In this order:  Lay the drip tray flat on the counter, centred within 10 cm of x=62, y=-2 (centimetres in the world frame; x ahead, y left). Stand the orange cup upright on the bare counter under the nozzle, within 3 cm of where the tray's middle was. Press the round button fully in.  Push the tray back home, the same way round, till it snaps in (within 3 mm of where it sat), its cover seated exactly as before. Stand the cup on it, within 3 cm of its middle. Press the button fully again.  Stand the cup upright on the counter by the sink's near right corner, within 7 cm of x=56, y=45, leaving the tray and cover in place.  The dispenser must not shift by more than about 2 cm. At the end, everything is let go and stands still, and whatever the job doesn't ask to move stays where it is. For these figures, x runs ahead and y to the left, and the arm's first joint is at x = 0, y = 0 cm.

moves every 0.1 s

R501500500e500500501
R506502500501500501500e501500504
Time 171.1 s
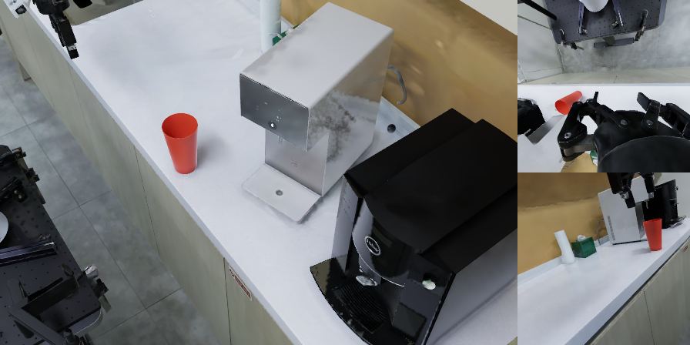C550 R381740550515597480453525585084e302653468

R513504500501499503500e503499508
R522507499503498505500e505498514
R532510499505497506500e509498520
R541512500507497508500e513497525
R549513498508496508500e518497528
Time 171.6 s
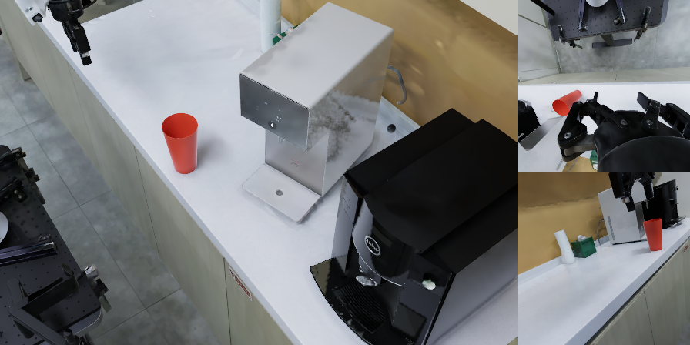C550 R390743547510598483451519585084e304653472

R557513496510496508500e523497530
R564514492512495508500e529497529
R571514487514495507500e534498527
R576513480515495505500e539498523
R581512472517496503500e543499517
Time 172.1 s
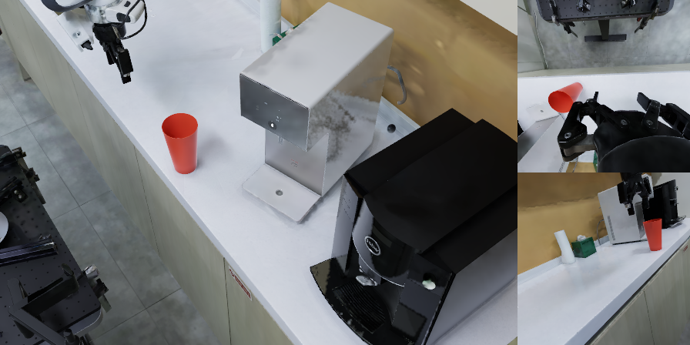C550 R411748541502600495447505585084e312652481

R584511464518496501500e546500511
R586509455519497498500e547501504
R587507446519498495500e548501497
R585504437518499492500e546502490
R582502430517500489500e543503484
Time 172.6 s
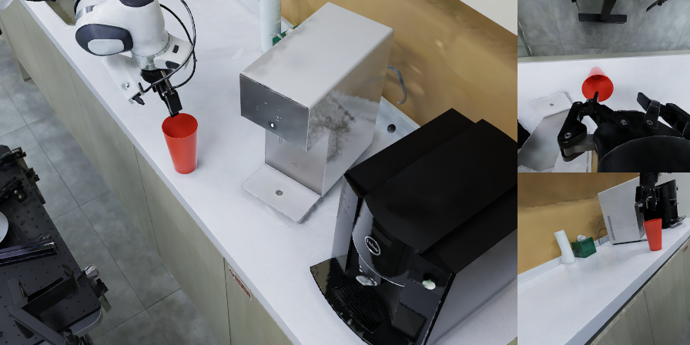C550 R444753516506598518446487583084e329652482

R577499423515500486500e539503478
R571497418513501485500e535504474
R563495415511502484500e530504471
R555494413510503483500e525505470
R547493414508503483500e520505471
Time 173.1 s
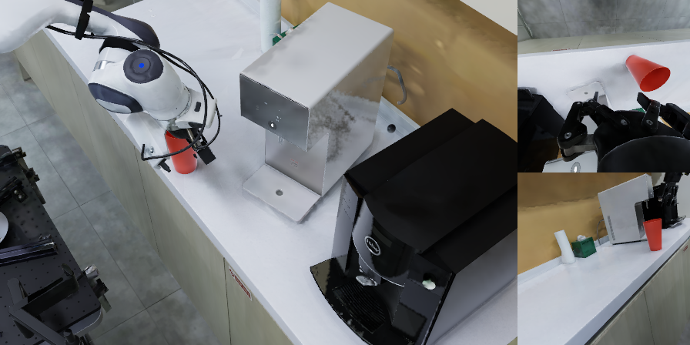C550 R467753482524592531448485584084e340653472

R539493419505504484500e515505472
R531492427503504485500e511504473
R525491439502503487500e508504475
R520491453502502489500e505503479
R515491468501501491500e503502484
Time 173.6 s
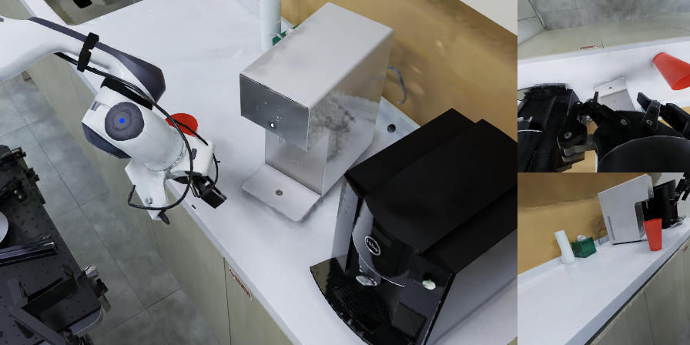C550 R475752456538587532451489586084e343655464

R512493484501500494500e502502490
R510494496501499495500
R508494502500499496500
R507494502500499496500
R506495501500499497500
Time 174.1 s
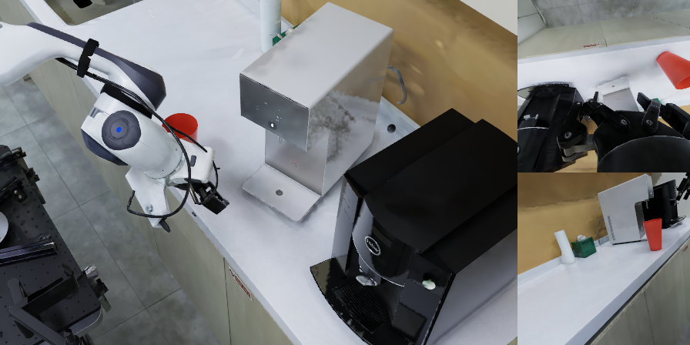C550 R476751454540586533451490586084e344655462

R506495499500500497500
R505496499
R503497499
R501499499
hold
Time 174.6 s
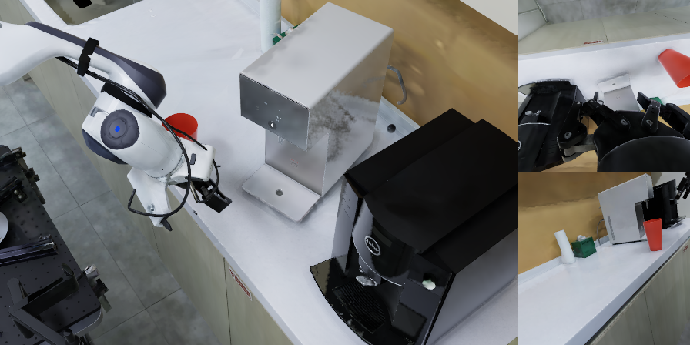C550 R477750453542585533450491586084e344655462

hold
hold
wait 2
R509508505501498500500
R518516510501496499500
R527524515502493499500
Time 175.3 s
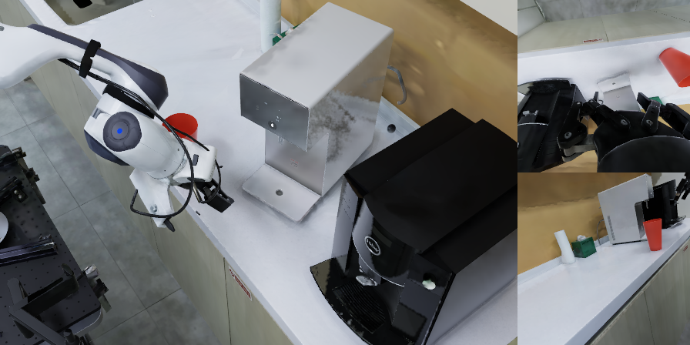C550 R479752455542584534449491586084e346656459

R534530517503491499500
R538533518503491499500
R541535518504491499500
R542536517503492500500
R542537517503492500500
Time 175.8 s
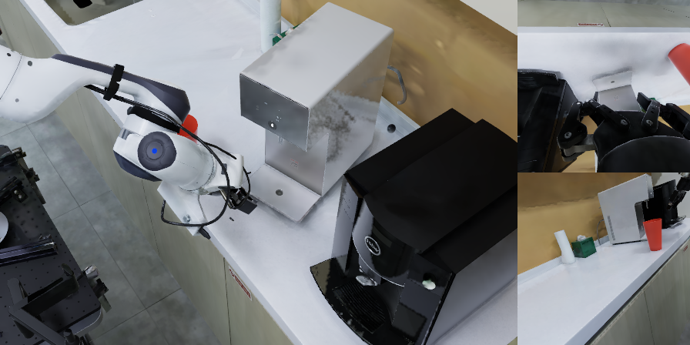C550 R491762462540581543440489579084e357664446

R532528512502494500500
R532528512501494500500
R533529512501493500500
R537532515500492500500
R529527512500493500500
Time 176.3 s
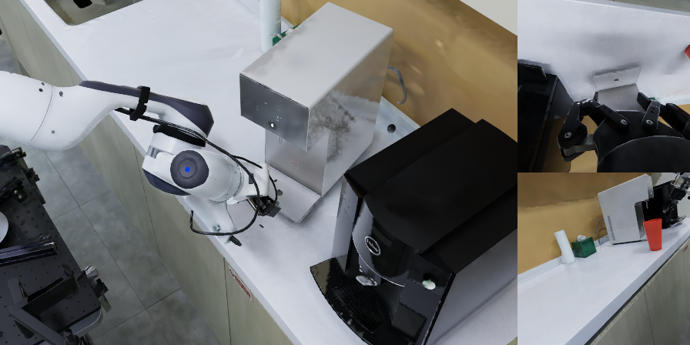C550 R502770467539578549434486574084e368675439

R529530513500493501500
R530532513500492501500
R533535515500490501500
R525529513499491501500
R525531513499491501500
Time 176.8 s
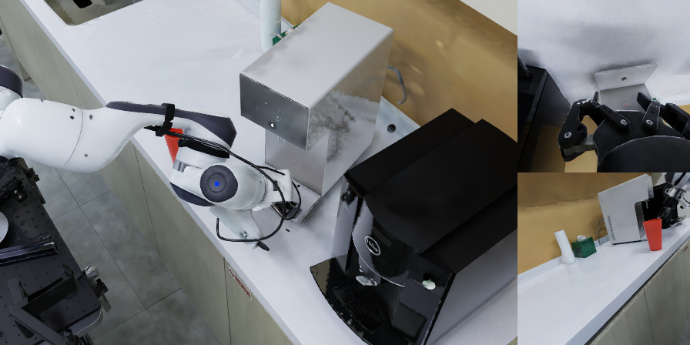C550 R512779472537575554429486569084e379687437

R524530512499491502500
R523529511499491502500
R521528511499492502500
R516525509498493502500
R511524507497494503500
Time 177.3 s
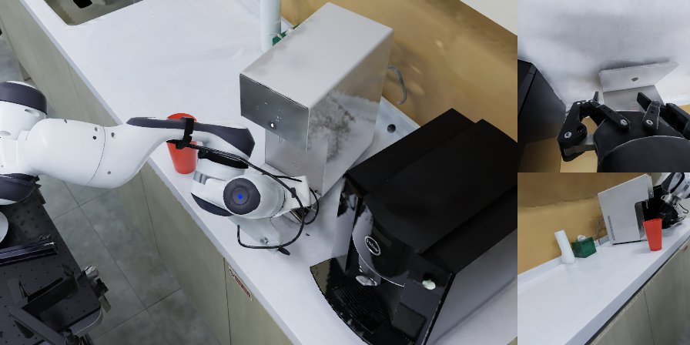C550 R520785476535573558425485564084e386698437

R506522505496495503500
R503521504496496503500
R501520503496496503500
R500519503496496503500
R500519503495496503500
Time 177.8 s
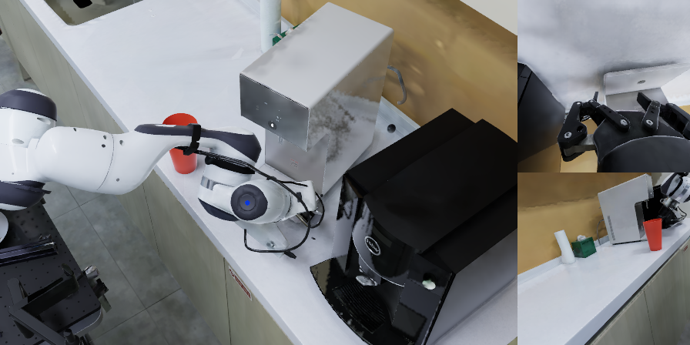C550 R523789477535572559424484563084e389703438

R499520503495496503500
R498518503495496503500
R497515503495496503500
R496513502495496503500
R496511502495496503500
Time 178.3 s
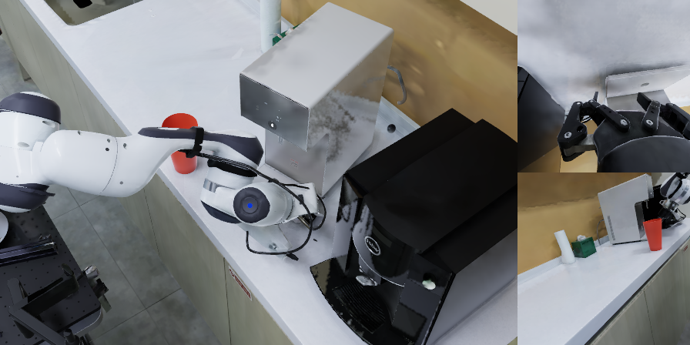C550 R524791478535572560424485563084e390705439

R495511502495496504500
R496509502496497503500
R498506502498499503500
R499503501
hold
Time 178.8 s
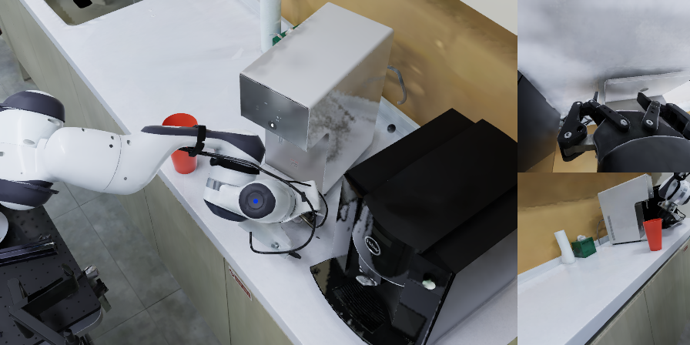C550 R523794478531576558422485561084e391706441

hold
hold
hold
hold
hold
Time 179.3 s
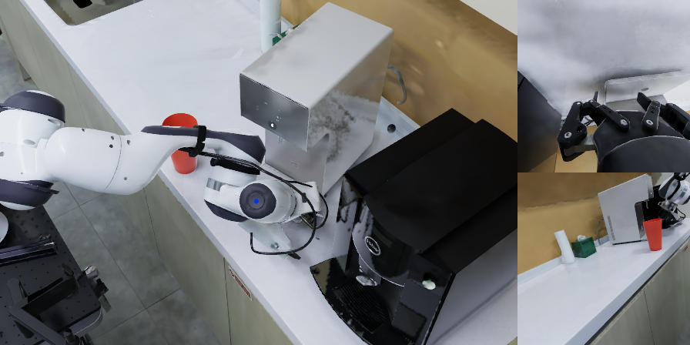C550 R523794478530576558423484562084e391706441

R497501502500499500500
R495502505500498500500
R495502505
R494501506
R492501508
R491501508
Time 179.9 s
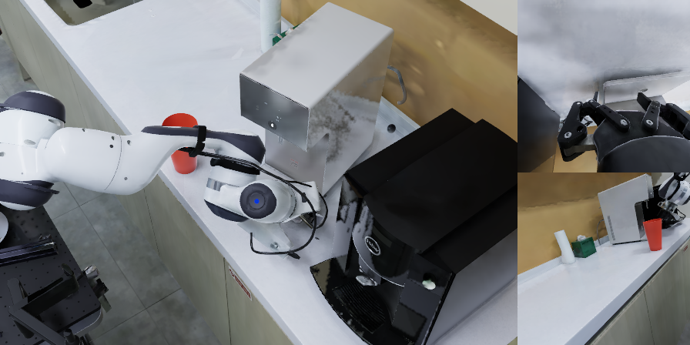C550 R522795479529576558422484561084e391706441

R492500507
R493499505
R495498503
R495497503
R495497503
R495497502
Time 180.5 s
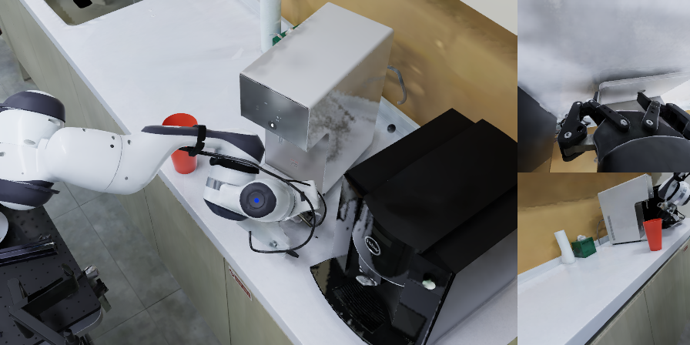C550 R521795481528576558422483560084e391706441

R496497500
R497497498
R498498498
R498499499
hold
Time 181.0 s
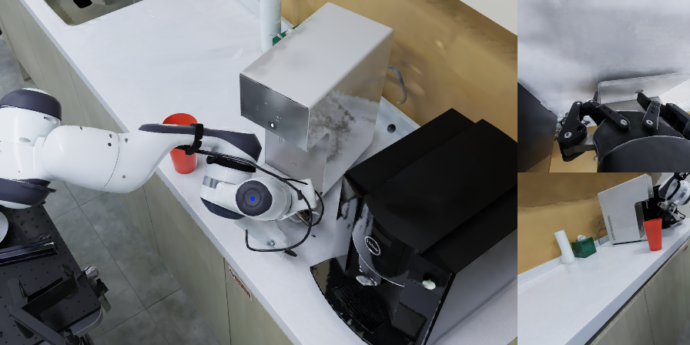C550 R521795480530576558422485560084e390704440

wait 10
R501502502
R500504502
R500506502
R500508502
R500510502
R500512502
R500514502
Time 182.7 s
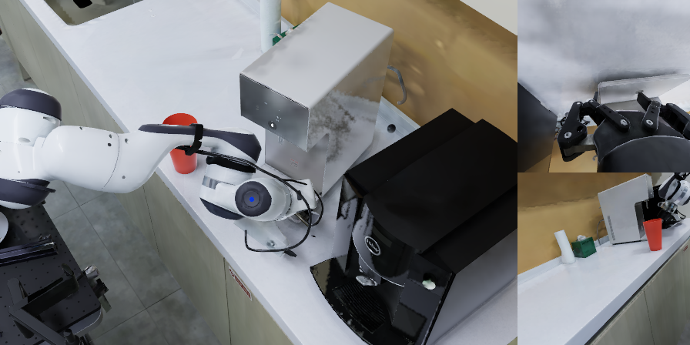C550 R520795480530576558422485560084e390704440

R500515503
R500514502
R500512502
R501510502
R500510502
R500510502
R501510502
R501510502
R500500500
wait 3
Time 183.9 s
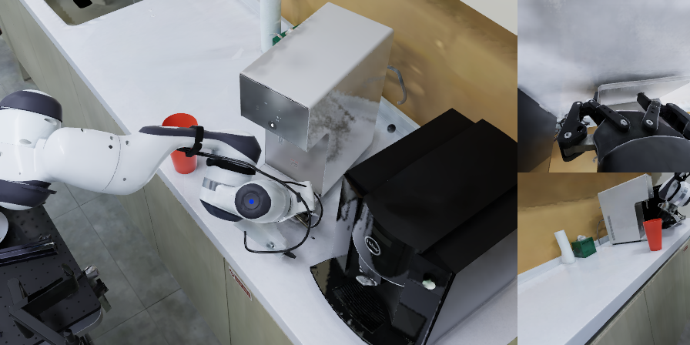C550 R520796480530576558422485560084e390705440

R500501500500500500487
R500501500500500500487
R499502501500500500489
R499502501500499500491
R499502501500499500491
R499502501500499500491
R499502501
R499502501
R499502501
R499502501
R493500493
R488498484500500500490
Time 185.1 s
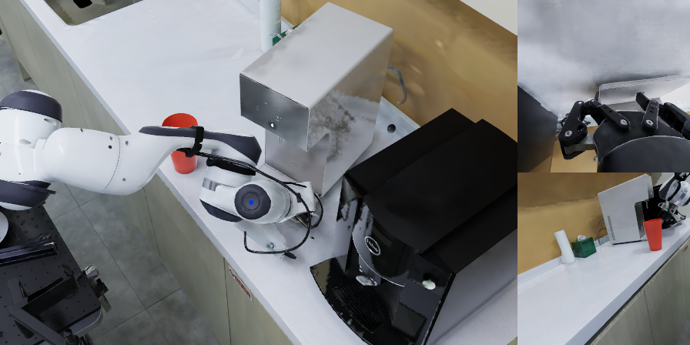C550 R521796480530575558422485560080e390704439

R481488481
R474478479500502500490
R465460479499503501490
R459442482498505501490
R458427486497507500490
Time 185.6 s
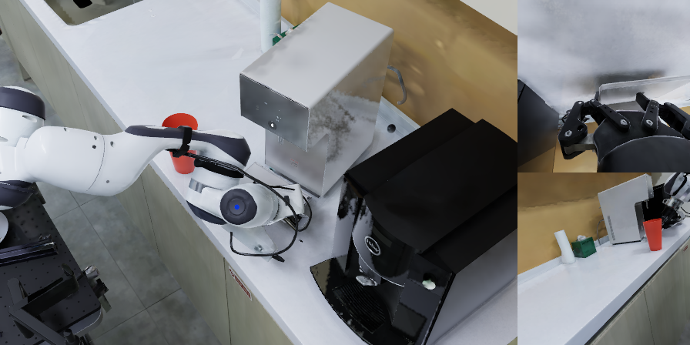C550 R513789476531574560422483561080e383696435

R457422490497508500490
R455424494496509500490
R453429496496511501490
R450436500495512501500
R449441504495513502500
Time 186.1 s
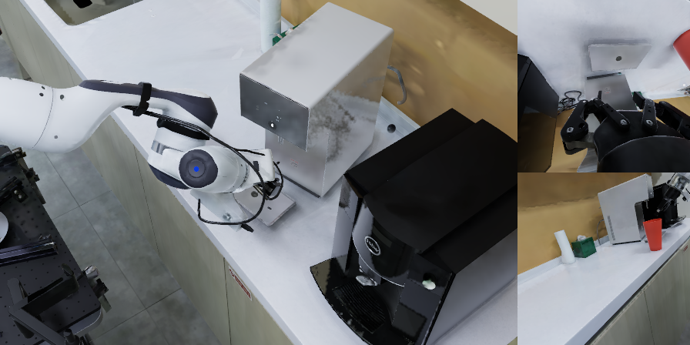C550 R499763479535572560425483564070e366674439

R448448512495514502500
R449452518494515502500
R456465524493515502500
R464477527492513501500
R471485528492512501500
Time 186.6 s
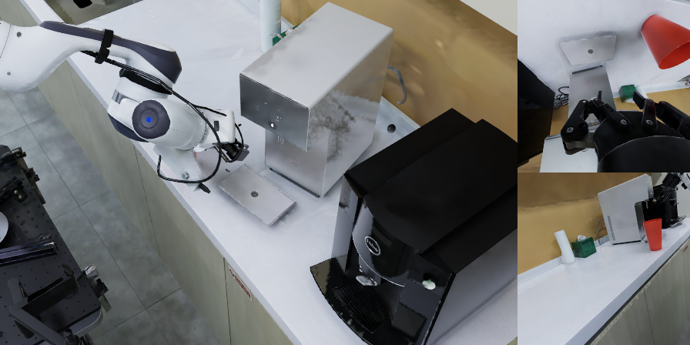C550 R483749492539573557433480572070e349658455

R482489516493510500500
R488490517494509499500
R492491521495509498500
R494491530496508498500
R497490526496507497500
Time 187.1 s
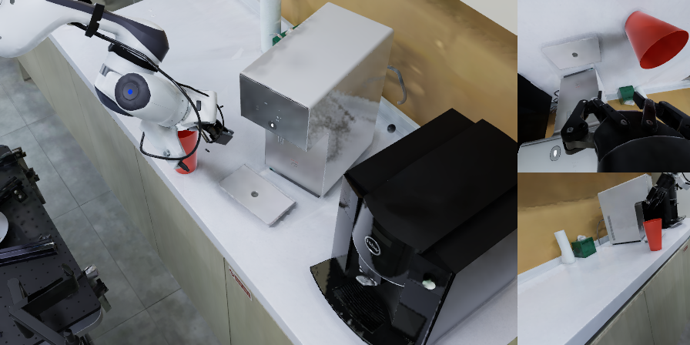C550 R476750502541575552438481576070e343654470

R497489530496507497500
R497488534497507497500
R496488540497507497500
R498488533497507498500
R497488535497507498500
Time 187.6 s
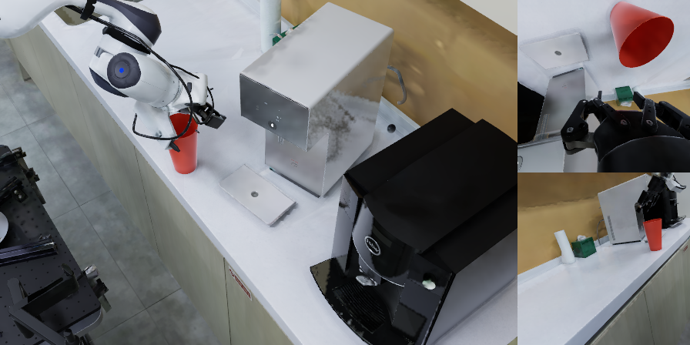C550 R471751516543576549440483578070e338654481

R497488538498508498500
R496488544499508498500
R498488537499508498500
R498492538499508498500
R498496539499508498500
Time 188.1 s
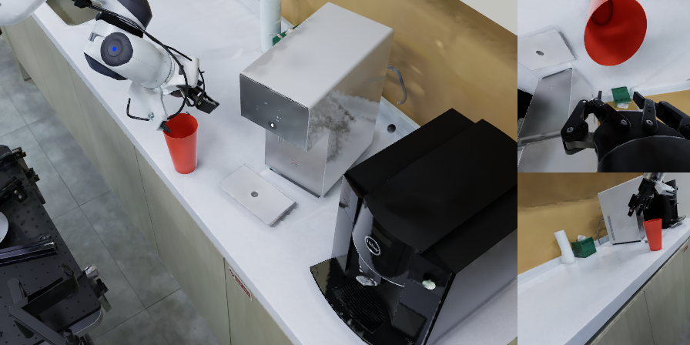C550 R466753529545577546444484581070e335654488

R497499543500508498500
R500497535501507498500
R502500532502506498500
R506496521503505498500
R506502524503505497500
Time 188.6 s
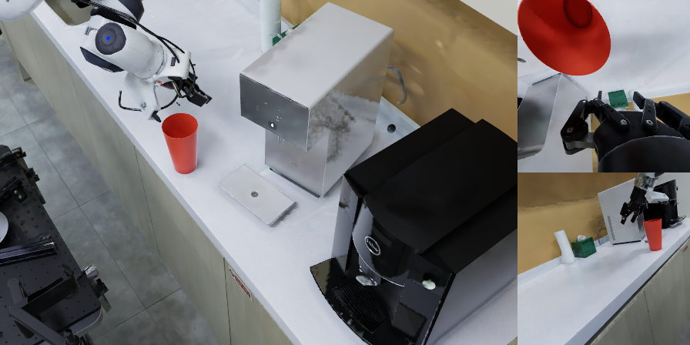C550 R461759540546578543448485584070e336655492

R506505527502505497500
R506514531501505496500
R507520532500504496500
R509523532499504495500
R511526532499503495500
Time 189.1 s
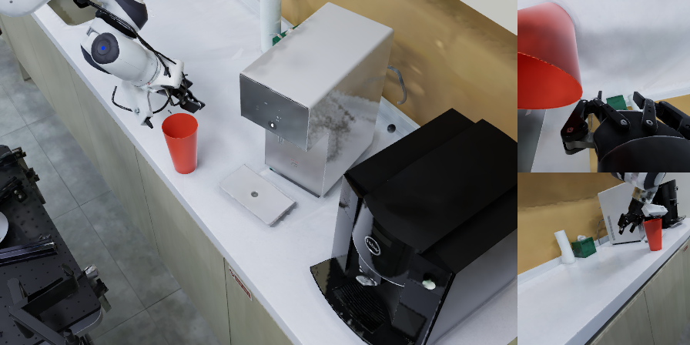C550 R457771546548577542453483586070e336659503

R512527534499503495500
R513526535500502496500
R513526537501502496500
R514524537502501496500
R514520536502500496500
